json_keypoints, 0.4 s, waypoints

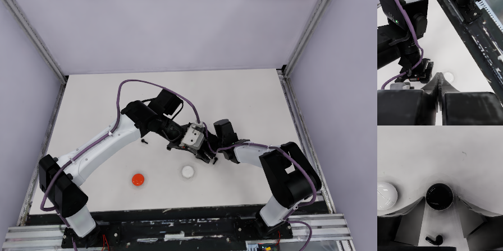R 316 -96 24, 34 68 -65, 90 -44 1, 59. L 222 -63 231, -32 -75 -58, -88 47 -13, 0. Camera -83 -31 918, 50 -2 -86, -4 -100 0
{"right": {"points": [275.3, -177.1, 102.7, 280.8, -78.4, 24.1, 351.5, -113.3, 24.8]}, "left": {"points": [260.2, 27.0, 300.4, 213.4, -58.8, 230.1, 230.9, -68.1, 232.6]}}

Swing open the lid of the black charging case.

{"right": {"points": [278.2, -174.4, 100.3, 285.1, -75.3, 22.5, 354.7, -110.5, 23.0]}, "left": {"points": [260.1, 26.4, 301.5, 213.4, -59.5, 231.2, 230.9, -68.8, 233.8]}}
